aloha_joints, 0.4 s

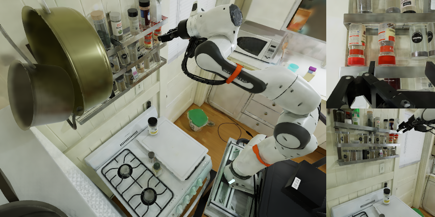R joints -15 -19 4 -95 1 137 0, 601 -105 764, 86 -18 -49, 20 98 -1, 76. Camera 228 571 1165, 31 -55 -77, -87 -49 0
[-0.270, -0.326, 0.075, -1.660, 0.013, 2.391, -0.003, 0.87]

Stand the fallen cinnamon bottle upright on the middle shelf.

[-0.260, -0.383, 0.083, -1.535, 0.011, 2.219, 0.008, 1.00]
